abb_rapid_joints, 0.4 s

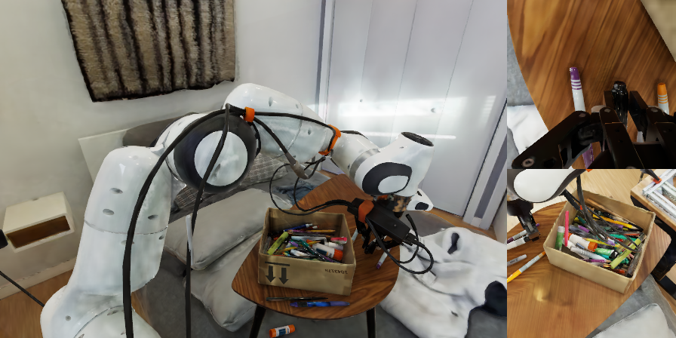R joints -2 25 -30 -97 23 116 -25, 592 -268 34, 1 14 -99, 24 96 13, 16. Camera -60 -333 586, 73 52 -45, 57 -82 -3
MoveAbsJ [-1.7,25.1,-29.6,-97.1,23.4,116.2,-25.1], vmax, fine, tool0;
g_MoveTo 16.1;

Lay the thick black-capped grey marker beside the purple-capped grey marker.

MoveAbsJ [-2.5,26.6,-28.3,-96.9,25.4,117.5,-27.0], vmax, fine, tool0;
g_MoveTo 0.0;
